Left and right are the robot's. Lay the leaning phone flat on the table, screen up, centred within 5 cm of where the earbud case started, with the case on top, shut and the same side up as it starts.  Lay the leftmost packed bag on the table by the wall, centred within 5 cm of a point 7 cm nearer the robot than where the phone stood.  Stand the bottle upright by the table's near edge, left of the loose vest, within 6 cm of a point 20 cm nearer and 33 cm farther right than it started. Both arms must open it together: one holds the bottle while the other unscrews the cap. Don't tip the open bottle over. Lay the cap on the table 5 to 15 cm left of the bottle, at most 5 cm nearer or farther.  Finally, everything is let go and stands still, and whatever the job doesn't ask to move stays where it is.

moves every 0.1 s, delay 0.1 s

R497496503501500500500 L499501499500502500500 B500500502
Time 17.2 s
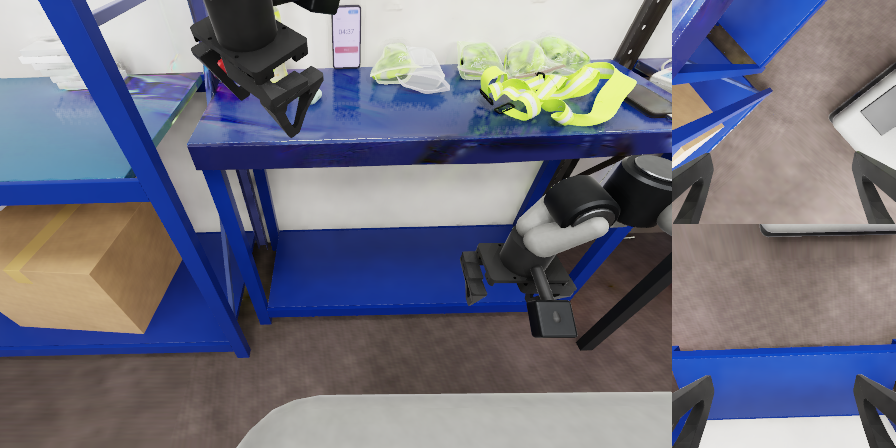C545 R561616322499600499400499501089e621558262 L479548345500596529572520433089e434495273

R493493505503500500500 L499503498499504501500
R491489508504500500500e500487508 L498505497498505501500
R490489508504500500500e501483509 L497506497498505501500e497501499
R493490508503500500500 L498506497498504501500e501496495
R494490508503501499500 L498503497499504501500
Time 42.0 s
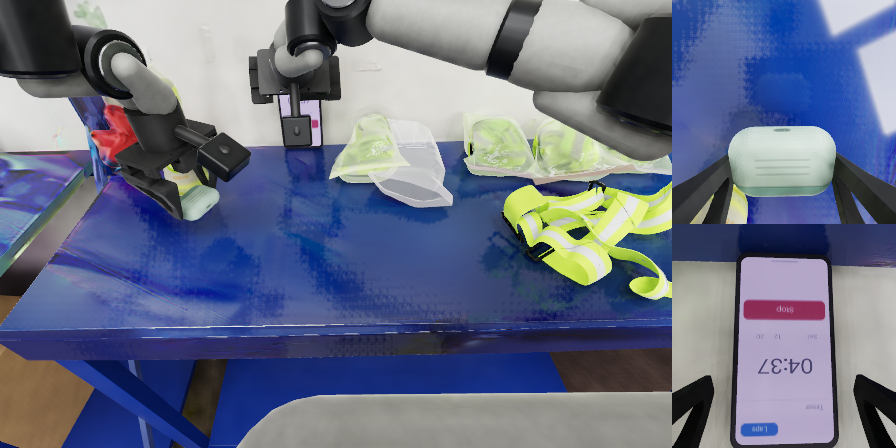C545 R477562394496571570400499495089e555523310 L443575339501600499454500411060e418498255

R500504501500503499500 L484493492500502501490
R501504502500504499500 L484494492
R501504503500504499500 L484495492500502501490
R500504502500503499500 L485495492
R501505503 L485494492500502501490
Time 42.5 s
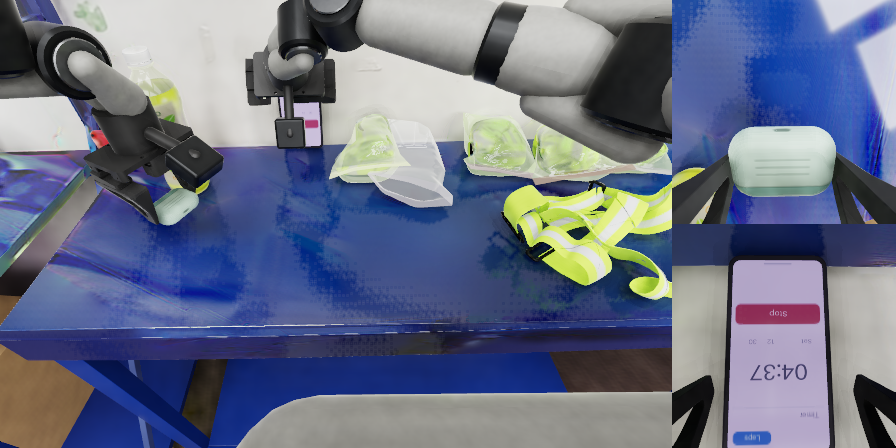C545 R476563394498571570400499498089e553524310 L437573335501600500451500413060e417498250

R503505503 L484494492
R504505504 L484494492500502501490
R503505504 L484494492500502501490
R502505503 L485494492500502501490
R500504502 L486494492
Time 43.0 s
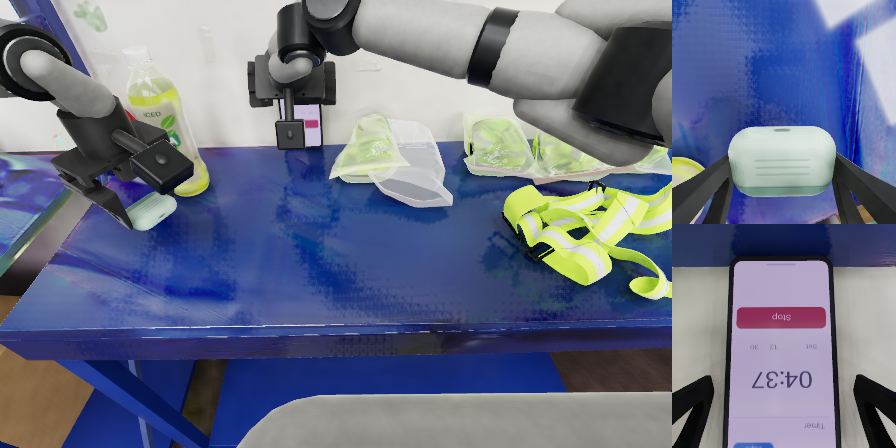C545 R477565396499571570400500499089e552525311 L431572332501600500448500415060e416498246

R500504502 L487495493500502500490
R501504502 L488495494
R501503502 L488496495
R501503502 L491496496500501501490
R501503502 L492496496
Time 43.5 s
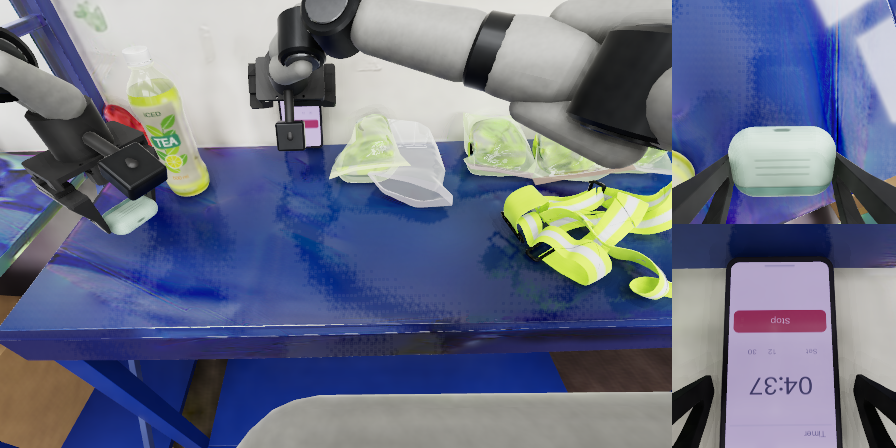C545 R476566397499571571400500500089e551525311 L427571329501600500446501416060e416498243

R500504503 L492496496
R501504503 L491495496500501501490
R501503503 L491495497
R501503502 L492495497
R501503502 L492496497500501501490
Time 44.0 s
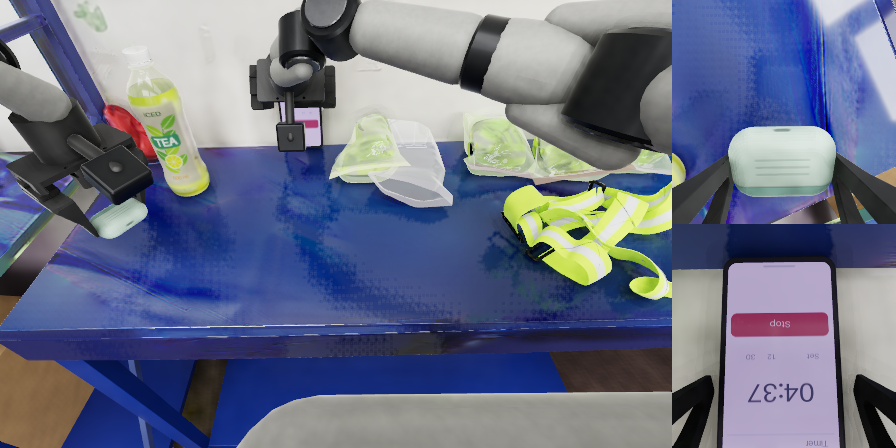C545 R477567398500571571400499500089e550526311 L425570327501600500445500417060e416498242

R501503502 L492495497
R501503502 L492496497
R501504502 L493496497500501501490
R501504502 L493495497
R500503502 L492495497
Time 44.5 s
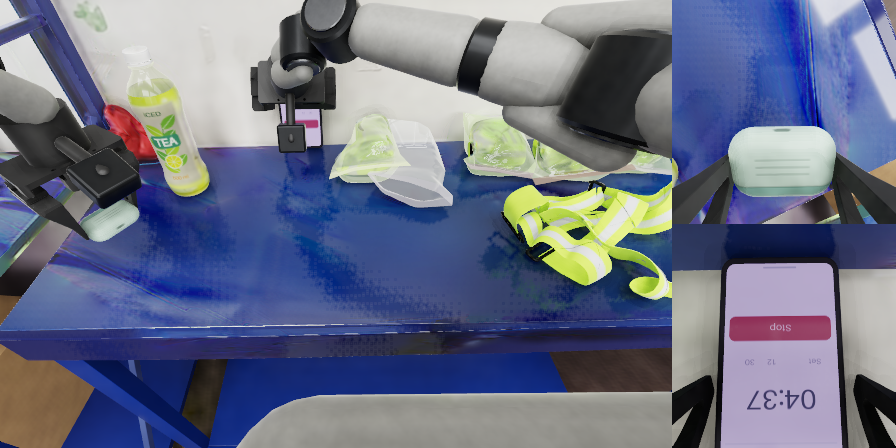C545 R477568399500571571400499500089e549526311 L423570326501600499444500417060e416498240

R500503502 L492495497500501501490
R501503502 L492495497
R501503501 L493495498
R501503501 L495495499
R501502501 L496495500
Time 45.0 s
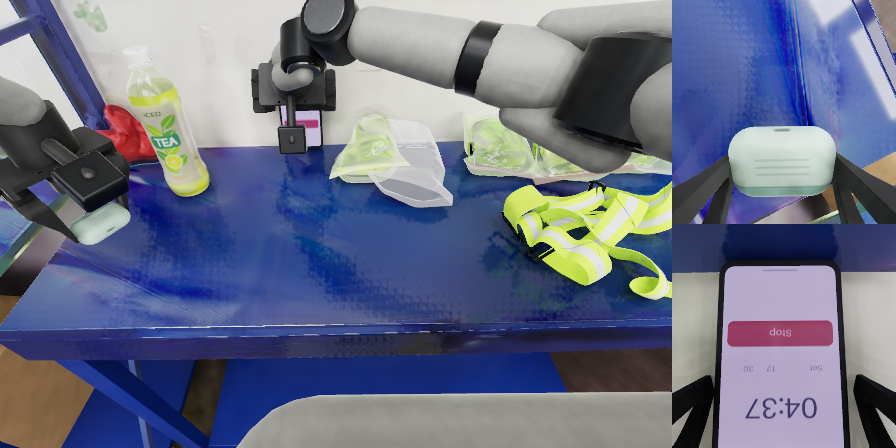C545 R477569400500571571400500500089e549526311 L421570324501600499443500418060e416498240

L497496501
L497496501
L497495501
L498496501
L499497501
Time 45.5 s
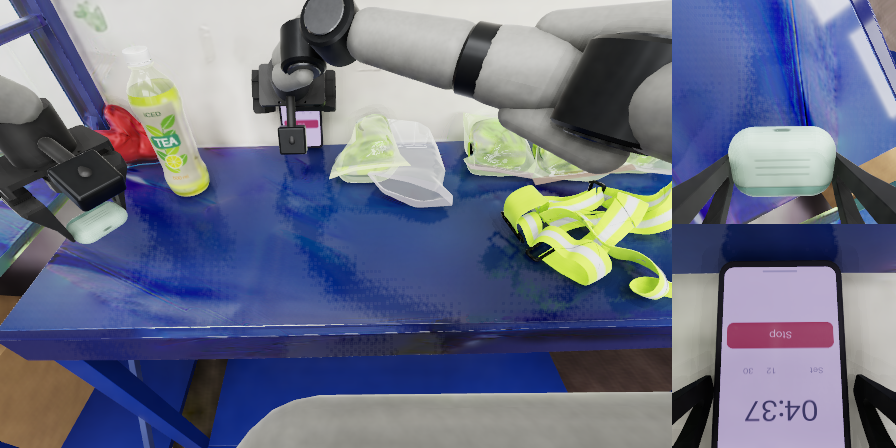C545 R477569400500571571400500500089e549527311 L420569325500600499443500418060e416498240

hold
hold
R500500500500500500460
R500500500500500500460
R500500499500500500460
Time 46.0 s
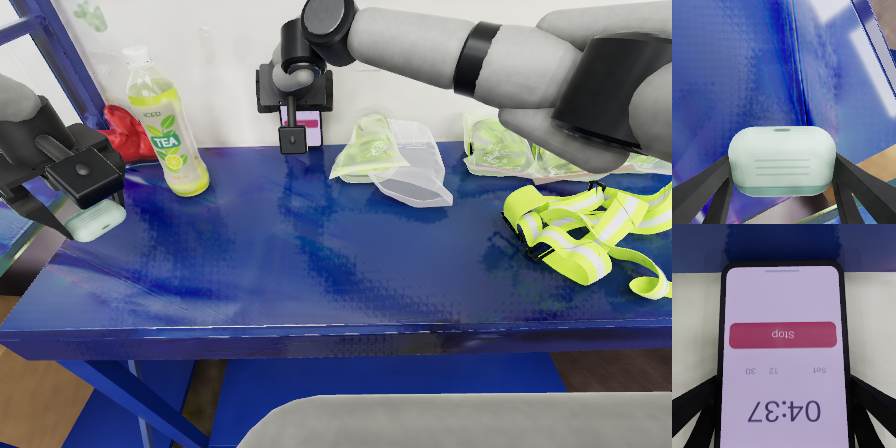C545 R477569400500571571400500500078e549527311 L420568325500600499443499418060e416498239

R500500499500500500460
R500499500500500500460
R500496494498503503490
R500493488495506505490
R500489481491510508490
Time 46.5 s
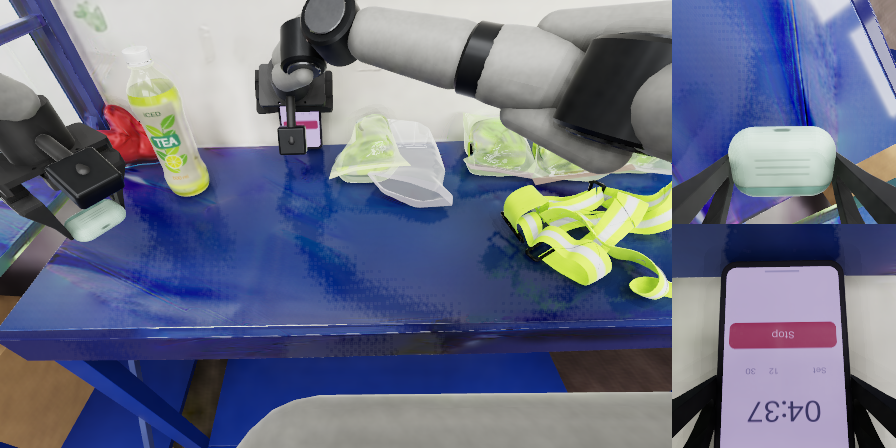C545 R476569397500574568400497502078e550527311 L420568325500600499443499418060e416498239

R502485479490513510490
R504486483491513509490
R504492486491511507490
R504496488492509506490
R503499488491511508490
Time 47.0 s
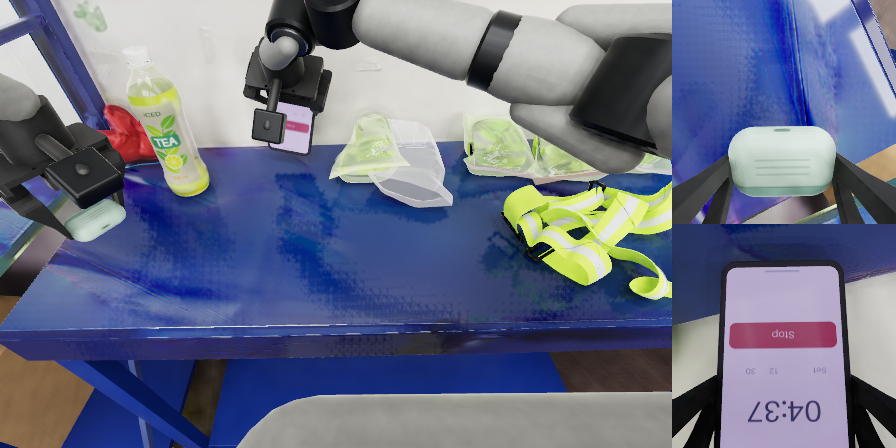C545 R476564388499583555404485522078e553527311 L420568325500600499443499418060e416498239

R502501487489513510490
R503503487488513510490e506496499
R503504487488513510490e506492498
R503500489490514510490
R501499488490513511490
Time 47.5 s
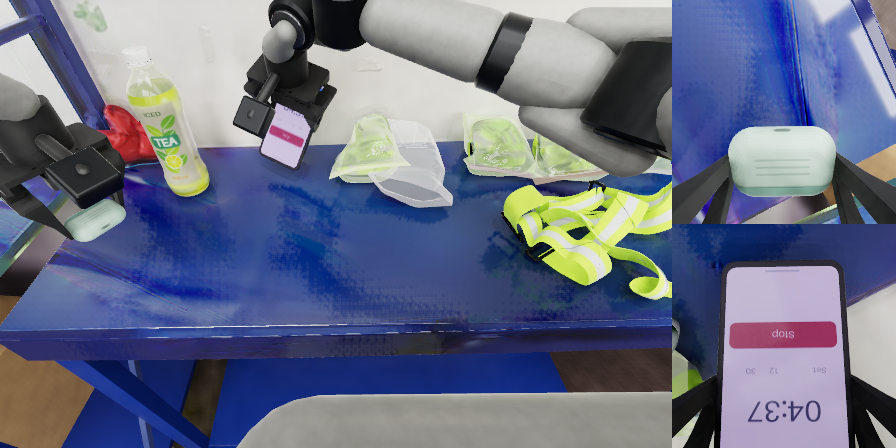C545 R476566382494592538416474547078e556528311 L420568325500600499443499418060e416498239

R500501485489512510490
R502505486487513510490e507496498
R503505486487513510490e507493498
R503500490490513510490
R500500488490513510490
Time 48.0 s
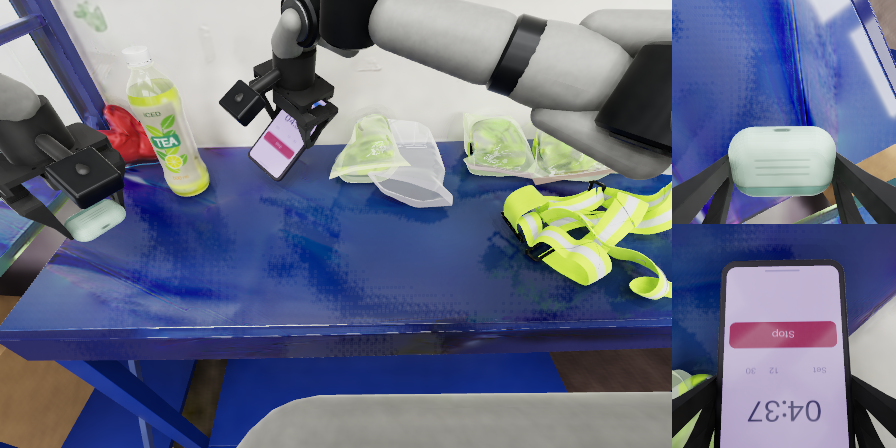C545 R476568374483596521433473570078e559529311 L420568325500600499443499418060e416498239

R497501486490513511490
R498502491493508507490e505496498
R498502493494506506490e504493498
R498499493495508506490
R496500489494509507490
